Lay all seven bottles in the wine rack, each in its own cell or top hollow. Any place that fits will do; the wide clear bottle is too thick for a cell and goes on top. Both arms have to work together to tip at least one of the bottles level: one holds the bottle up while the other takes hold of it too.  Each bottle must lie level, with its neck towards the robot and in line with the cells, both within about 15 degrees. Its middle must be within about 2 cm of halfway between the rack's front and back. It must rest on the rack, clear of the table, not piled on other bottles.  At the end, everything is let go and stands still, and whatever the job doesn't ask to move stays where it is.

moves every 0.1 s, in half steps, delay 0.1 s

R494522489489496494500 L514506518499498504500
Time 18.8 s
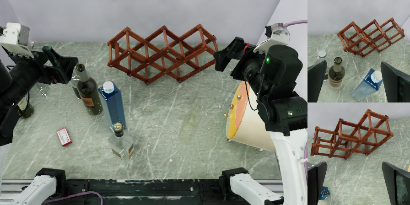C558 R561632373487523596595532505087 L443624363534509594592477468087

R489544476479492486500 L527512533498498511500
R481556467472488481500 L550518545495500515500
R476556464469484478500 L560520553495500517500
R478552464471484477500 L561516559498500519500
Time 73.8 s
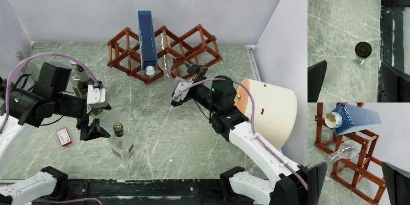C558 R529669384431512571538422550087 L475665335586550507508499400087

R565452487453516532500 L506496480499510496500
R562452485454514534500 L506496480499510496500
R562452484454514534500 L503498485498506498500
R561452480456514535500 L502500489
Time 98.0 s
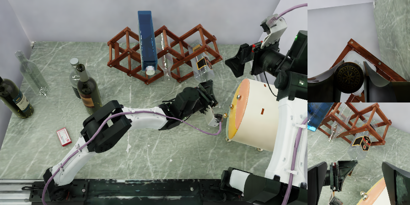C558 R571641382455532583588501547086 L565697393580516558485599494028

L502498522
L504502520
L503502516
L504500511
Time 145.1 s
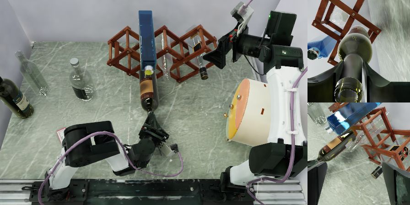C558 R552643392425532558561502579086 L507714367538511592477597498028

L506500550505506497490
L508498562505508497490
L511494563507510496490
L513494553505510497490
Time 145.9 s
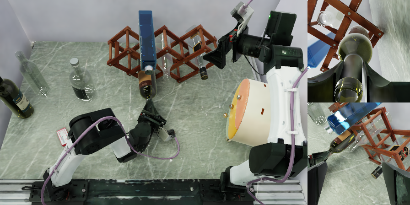C558 R552643392425532558561502579086 L505716383538510592476597500028

L506494519
L505492517502504498490
L505492517
L504494518502502498490
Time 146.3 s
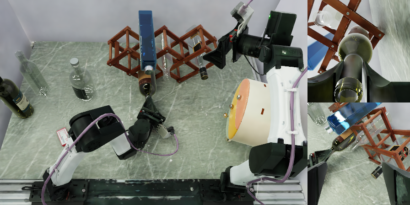C558 R552643392425532558561502579086 L505717387538509592476597500028

L505496515
L506500509
L507498505
L508498500
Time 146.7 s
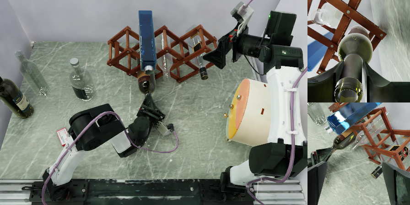C558 R552643392425532558561502579086 L504716389537509592476597500028

L508498500
L508498500
L508498500
L508498498
L506498499
hold
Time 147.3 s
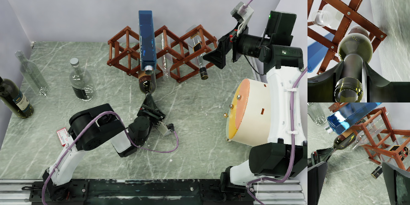C558 R552643392425532558561502579086 L505716389538509592477597501028

hold
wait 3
L500496500502498500490
hold
L500496502
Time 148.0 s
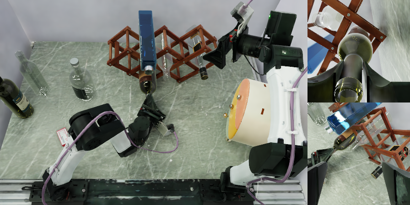C558 R552643392425532558561502579086 L505716389539509592476597501028

hold
L498500502
L496502503
L497502505
L497502505
L497500507
L495500507
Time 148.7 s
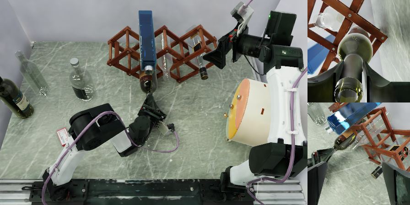C558 R552643392425532558561502579086 L506716389539508592476597501028

L495502507
L495502507
L495504507
L497502507
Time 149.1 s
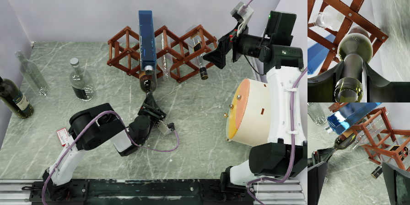C558 R552643392425532558561502579086 L505716390539508592476597501028

L497502507
L499502506
L499504506
L499504506
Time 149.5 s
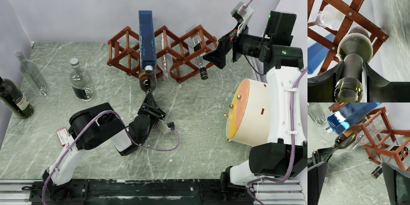C558 R552643392425532558561502579086 L505716391538508592477597501028

L499504506
L499506506
L501504506
L501506506
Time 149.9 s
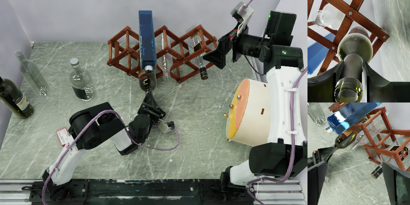C558 R552643392425532558561502579086 L505715391538507592477597502028

L501506506
L501506506
L501504506
L501504506
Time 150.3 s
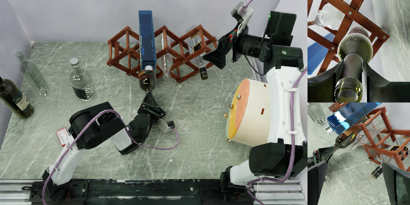C558 R552643392425532558561502579086 L505715392537507592477597501028

L502504508
L500504510
L501504514
L500504518
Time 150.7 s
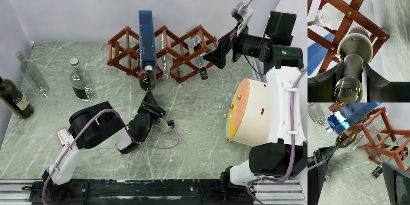C558 R552643392425532558561502579086 L505715393537508592477597501028

L501504514
L500504510
L501502506
L501502504
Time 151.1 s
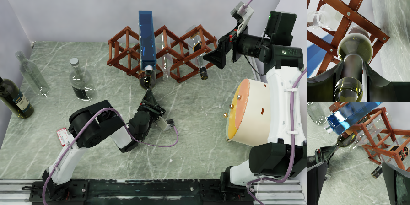C558 R552643392425532558561502579086 L505716394538508592476597501028

hold
hold
hold
hold
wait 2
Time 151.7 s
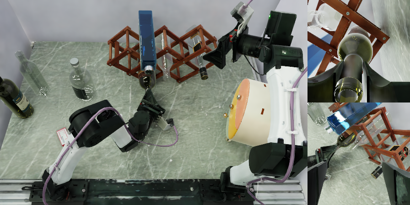C558 R552643392425532558561502579086 L504716395538508592476597501028

hold
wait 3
L502502510
L504504522500502500490
L502502540
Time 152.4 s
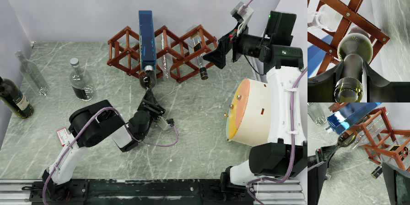C558 R552643392425532558561502579086 L505716395538508592477597501028

L498502553
L495500564
L495498566
L499498557
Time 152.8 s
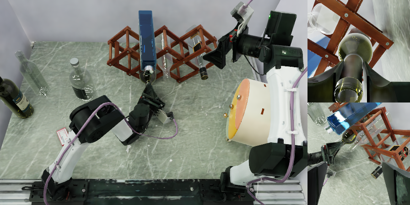C558 R552643392425532558561502579086 L504716404538508592477597501028

L501498547500504500490
L501496536502502500490
L503494524
L502502512
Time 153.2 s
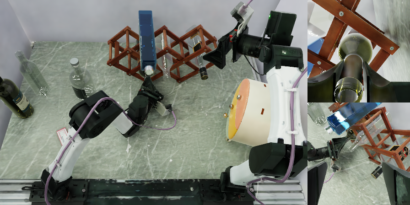C558 R552643392425532558561502579086 L503717412537508593477597501028

L501506504
L502504500
L500506500500500498490
L498508498498498498490
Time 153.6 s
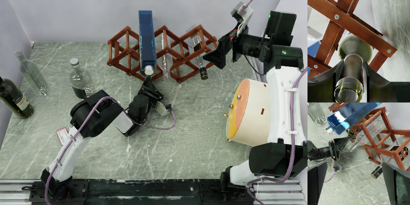C558 R552643392425532558561502579086 L504718413538509592475597501028

L496514499496498499490
L495520497494498501490
L495522497494498501490
L495522497494498501529
L495522497494498501529
L495522497494498501527
L493538493486498503500
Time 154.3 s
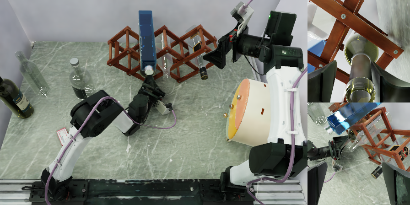C558 R552643392425532558561502579086 L504715413538505592477597505055

L491548494485498505500
L491548494485498505500
L493546493485500505500
L493544493485500505500
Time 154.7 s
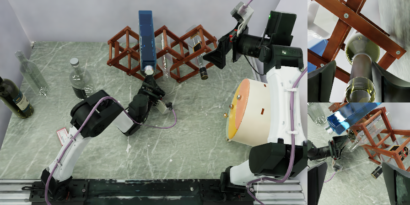C558 R552643392425532558561502579086 L504715413538505592477597504056

L493538493489500506500
L495530493491500506500
L497520495495500505500
L498512498
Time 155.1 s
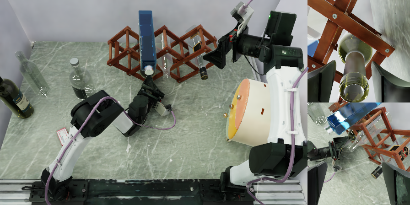C558 R552643392425532558561502579086 L503719413538510592476597500056

hold
hold
hold
hold
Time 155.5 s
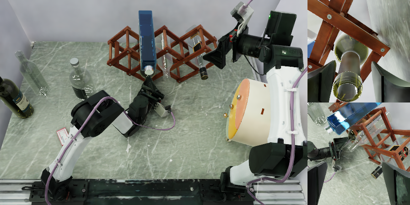C558 R552643392425532558561502579086 L503721412537511592475597499056

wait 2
R513490485496512499500 L498500488488498500500
R525480471492522500500 L495504475478494500500
R536466454490532500500 L495502446469494500500
R543450440492536500500 L497498423465494499500
R546436434496540499500 L507492403464496495500
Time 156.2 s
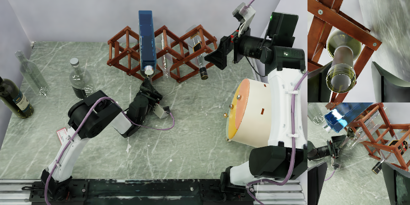C558 R554643390430535562567504574086 L500723409534520592474596489056

R535446448498530500500 L511488422475496495500
R536446446498532500500 L499480433477490486500
R540448443498536500500 L482472442480484480500
R540450447498536500500 L477470447482482479500
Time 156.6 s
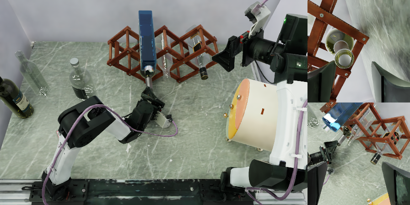C558 R559635382439535571577503564086 L501723397534532588476594475056

R537438440506534501500 L466454454482476473500
R535430438510530500500 L458442462481470467500
R526448454508524500500 L435434472478464464531
R518464470504516501500 L426426478480460463531
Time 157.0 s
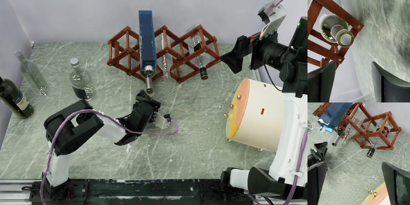C558 R563629376448534578584502554086 L497720392529537588487593466056

R509486484500510502500 L420428485480458463523
R509494492498508502500 L413436493481458465500
R509492494498508500500 L428454496485466475500
R509492494500506500500 L433446501487466474500
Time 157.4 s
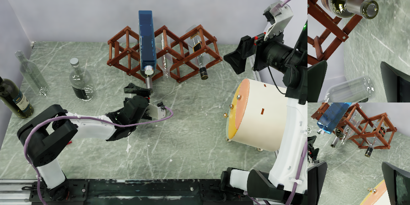C558 R564625373452533581586500551086 L486709389519541589512589457086

R507492495 L438434504488466472500
R506494499 L446430507493470473500
L441414512496468468500
L439412510497468466500
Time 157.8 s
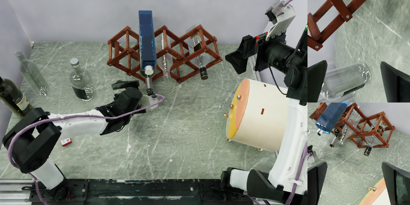C558 R565625372454533582587501549086 L477705390510546588527584453086

L445424509496472470500
L441418510496470468500
L440416508495470466500
L450424506496476470500
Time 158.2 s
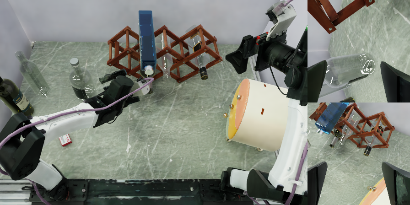C558 R565624372454533583588501548086 L467697392502548588545578457086

L444420505497474466500
L442422504495474466500
L449428502496476468500
L444422503497474466500
